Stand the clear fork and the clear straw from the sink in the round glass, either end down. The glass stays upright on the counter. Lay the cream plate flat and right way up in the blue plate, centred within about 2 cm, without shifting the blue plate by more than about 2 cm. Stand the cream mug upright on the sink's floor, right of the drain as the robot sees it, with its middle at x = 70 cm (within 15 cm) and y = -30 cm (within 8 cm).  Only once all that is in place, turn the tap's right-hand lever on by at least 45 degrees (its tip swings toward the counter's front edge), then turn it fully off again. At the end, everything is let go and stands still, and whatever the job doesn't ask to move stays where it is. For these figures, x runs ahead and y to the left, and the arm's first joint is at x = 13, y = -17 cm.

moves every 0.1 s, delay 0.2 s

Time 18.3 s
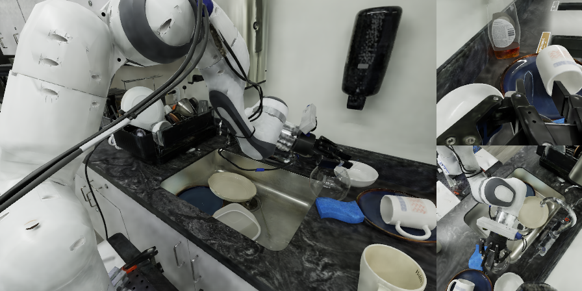C526 R597586390589532469463514408035e470493346

R470484491517519510500
R471495489522526513500
R470506491525529516500
R470513495527530516500
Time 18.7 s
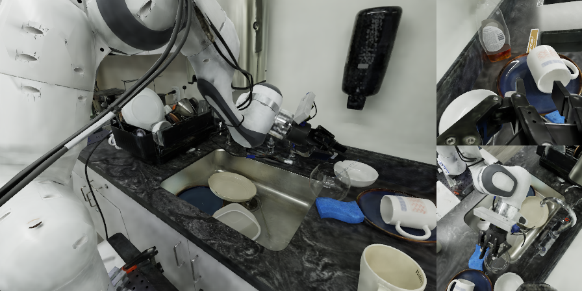C526 R589580387581543460447526419035e465489343

R465519504527530516500
R461523511528531515500
R459524519527533515500
R460524523527534515500
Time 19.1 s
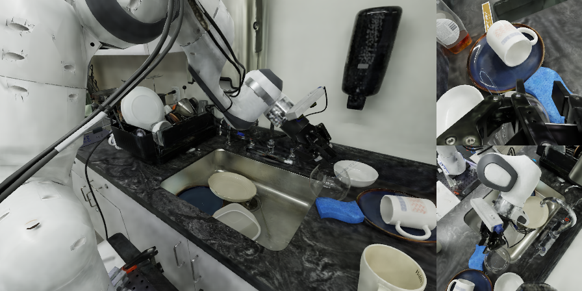C526 R577585385558566453420534450035e464487341

R458525528526535515500
R457527532526535515500
R455531536526535516500
R453534539527535516500
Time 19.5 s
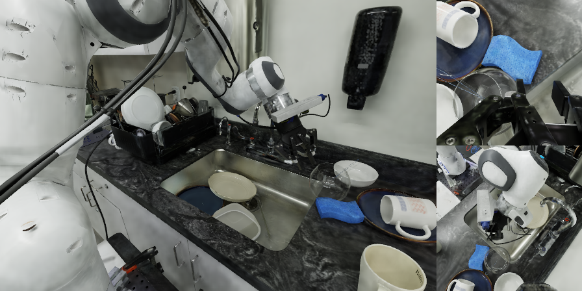C526 R561591390530585457405529491035e464487340

R455536539527535516500
R458537538527535515500
R462541537527535514500
R465544537527536514500
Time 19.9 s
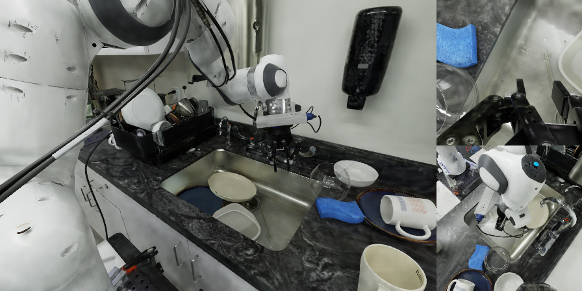C526 R545601399502597475406511532035e465487340

R466553539527536514500
R467561541527536514500
R475569541525536514500
R482574539524536514500
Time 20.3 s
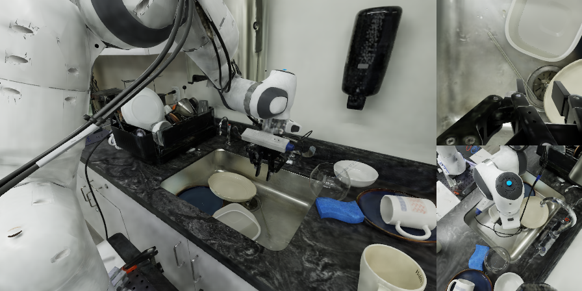C526 R532615409482598504425484564035e468489339

R493568534522533513500
R501561530521529511500
R508540522515519506500
R512522516511511503500
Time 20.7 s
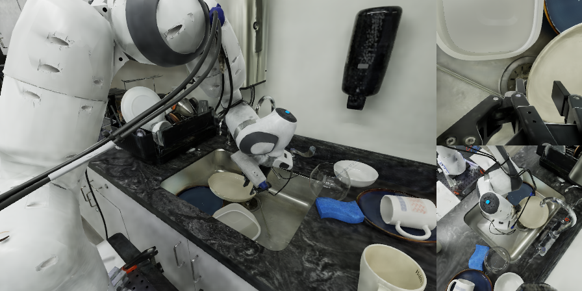C526 R523636418474591532455459580035e476495341

R515502512506502499500
R517489511503497496500
R517485510502496495500
R515485507501495496500
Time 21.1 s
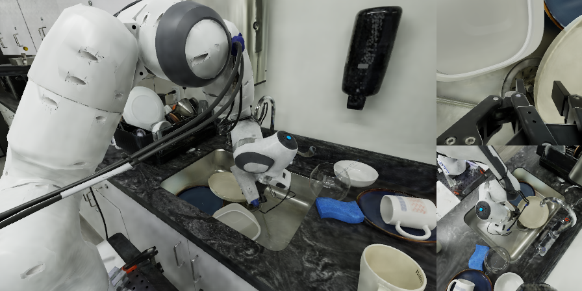C526 R524642419474589538463454581035e481499341

R512488505501496497500
R511492504501497498500
R510494503
R510496503
